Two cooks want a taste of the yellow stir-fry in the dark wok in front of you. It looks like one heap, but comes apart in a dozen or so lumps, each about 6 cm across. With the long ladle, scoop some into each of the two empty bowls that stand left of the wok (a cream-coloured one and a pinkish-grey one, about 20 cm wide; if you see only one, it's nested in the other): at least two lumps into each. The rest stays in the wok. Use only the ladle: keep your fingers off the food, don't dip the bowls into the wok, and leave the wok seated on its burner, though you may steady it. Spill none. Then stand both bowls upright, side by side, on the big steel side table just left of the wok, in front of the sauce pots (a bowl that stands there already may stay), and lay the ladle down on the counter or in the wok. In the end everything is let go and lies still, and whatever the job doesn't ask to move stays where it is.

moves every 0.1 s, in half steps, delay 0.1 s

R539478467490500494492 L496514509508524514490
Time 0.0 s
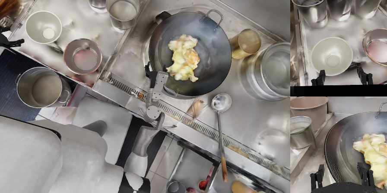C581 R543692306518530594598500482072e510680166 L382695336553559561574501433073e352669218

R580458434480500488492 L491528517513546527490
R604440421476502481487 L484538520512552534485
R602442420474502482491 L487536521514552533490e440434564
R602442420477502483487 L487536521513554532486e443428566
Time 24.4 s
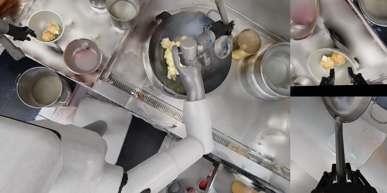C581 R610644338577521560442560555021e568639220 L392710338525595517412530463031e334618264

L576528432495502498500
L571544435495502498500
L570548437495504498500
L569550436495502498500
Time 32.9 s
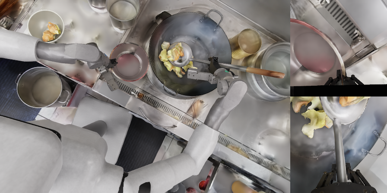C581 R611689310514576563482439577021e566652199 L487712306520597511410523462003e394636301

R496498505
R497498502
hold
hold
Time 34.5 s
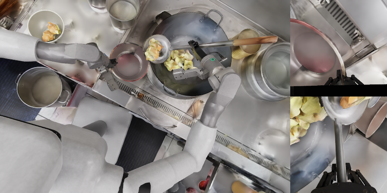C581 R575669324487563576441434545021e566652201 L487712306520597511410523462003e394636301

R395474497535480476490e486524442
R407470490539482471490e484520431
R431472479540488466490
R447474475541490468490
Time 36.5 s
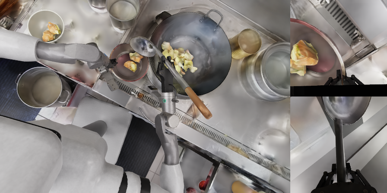C581 R547656304495487599407464490021e549659158 L487712306520597511410523462003e394635301

R602508523469518543490 L469500494500498500498e474464508
R606510521471518542490 L435500495502496499498
R609520519471516542490 L411504504498494497498
R614528519471518542490 L402504521496492497498
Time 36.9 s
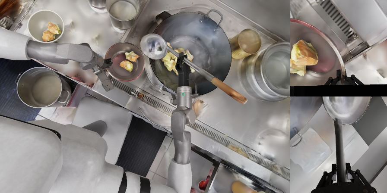C581 R568660308507512599425436513021e553657163 L479711306522597512411524461003e386632301

R615540516471518542490 L397504533496492497498
R611550513472518543490e542480554 L400504534495492496498
R609568510469518543490e540478558 L398502535495492496498
R605576507469516543490 L400502534495492496498
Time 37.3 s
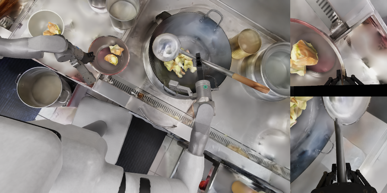C581 R589672310511538592453420538021e560655173 L458711314523597512414526456003e366629294

R601578505470516544490 L402504534495490496498
R599576504470518544490 L405506535497490495498
R592572504472518543490 L418532530497492495498
R583570504472516543490 L429556524495494496498
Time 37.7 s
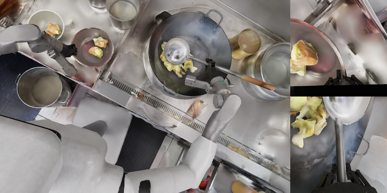C581 R609691310505562579485423562021e565653190 L439712322525596513417528453003e351625285

R565562505478514535490 L450576510495496498498
R546552509485512527490 L466582505
R522544506493504513490 L480578497
R506532506 L485572494
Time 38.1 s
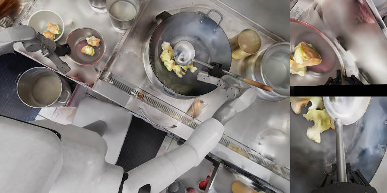C581 R621705309496573568507432573021e567649210 L429726326525596513418528451003e348627282

R497516504 L494554494
R496508500 L500538491e507522501
R494504501 L505520493e503516498
R494504501 L508508493
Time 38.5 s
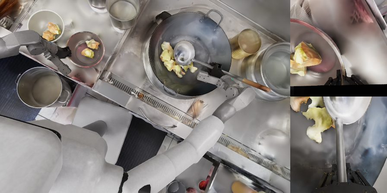C581 R622707310496573569508432573021e566648213 L427736326525596512417528451003e350631282

R494504501 L506502494
R496504500 L504500495
R496504500 L504500495
R496504500 L504500495
R496504500 L503500498
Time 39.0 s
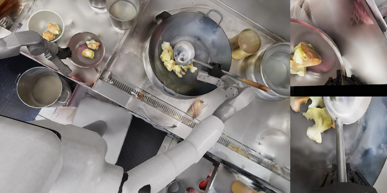C581 R622707310496573569508432573021e566648213 L427736326525596512418528451003e350632282

R497502499
hold
hold
hold
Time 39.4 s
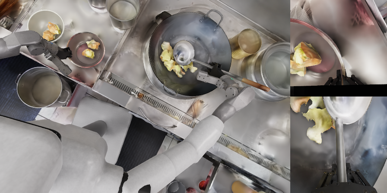C581 R621707310495573569508432573021e566648213 L428736325526596511418528450003e350632282

R499502498498500501518 L502500499500500500516
R500502500498500501518 L502500499500500500516
R501498502501502502515 L499502498500500500512
R506494499
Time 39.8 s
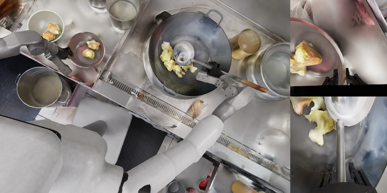C581 R620708310494573568508433574036e566648213 L428736326526596512418529450016e350632282

R506496499 L498502497
R505498497 L498502497
R503498498 L496502497
L497502499
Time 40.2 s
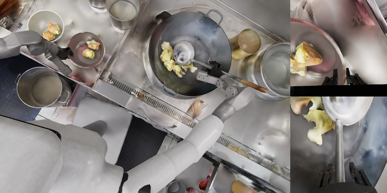C581 R621708310495573568509432573037e566648213 L428736326526596512418529450017e350632282

hold
R502482483 L492480498
R502466467 L486458496
R506454458 L490444499
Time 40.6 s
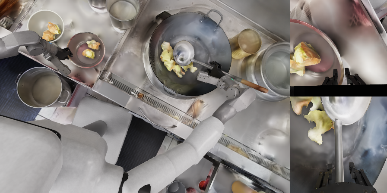C581 R621705308495573568509432573037e567648210 L427734324525596511418527450017e349630281

R503454457 L492442498
R506440458 L486428499
R504430459 L481414504
R505414465 L481408506
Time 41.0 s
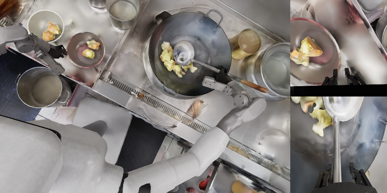C581 R622694299495573568510432573037e569647200 L423722323525596511418527450017e343625277

R505408468 L481408506
R504402470 L490444506
R504404470e520446459 L499478507
R504444482e516458471 L503496501
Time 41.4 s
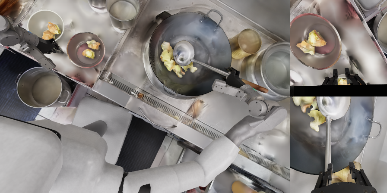C581 R622675293494573569510432573037e572642193 L420708324526596511418528450017e339621272

R506486490 L503498501
R497504502
hold
hold
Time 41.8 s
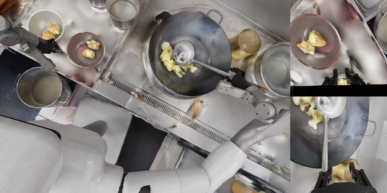C581 R623670291495573568509432573037e574637189 L420708324526596512418528450017e339621272

hold
hold
hold
hold
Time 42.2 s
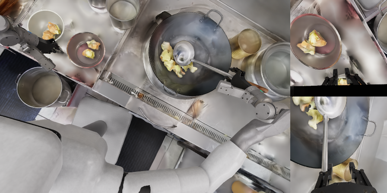C581 R623670291495573568509432573037e574637190 L420708324526596512418528450017e339621272

hold
hold
hold
hold
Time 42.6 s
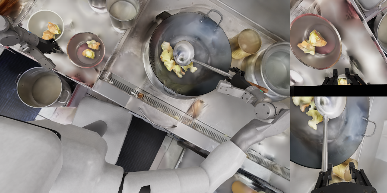C581 R623670291495573568509432573037e573637190 L420708324526596512418528450017e339621272

hold
hold
hold
hold
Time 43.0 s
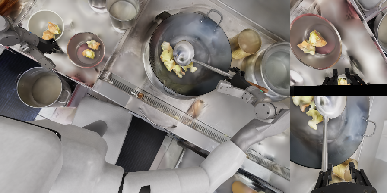C581 R623670291495573568509432573037e573637190 L420708324526596512418528450017e339621272

done
